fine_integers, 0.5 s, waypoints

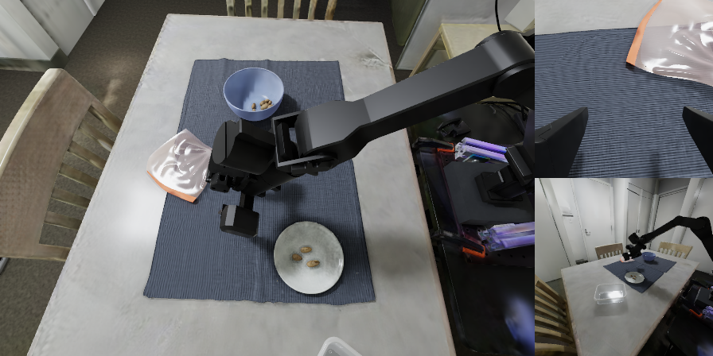R 572 63 74, 61 -2 -79, -3 -100 0, 79. Camera 478 250 527, 3 -44 -90, -100 -7 0
57155,6278,7370,29613,-508,10159,7944

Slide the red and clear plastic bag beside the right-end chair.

63817,467,6997,29262,-283,11162,7780
